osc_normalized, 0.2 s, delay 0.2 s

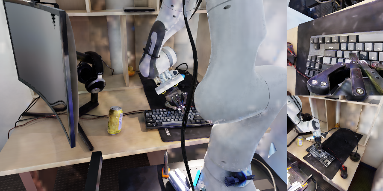R 411 -30 61, -41 -47 -78, 2 85 -52, 0. Camera -343 291 579, 87 -14 -47, -16 -99 0

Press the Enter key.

[-0.027, -0.127, -0.009, 0.000, 0.000, 0.000, 0.99]
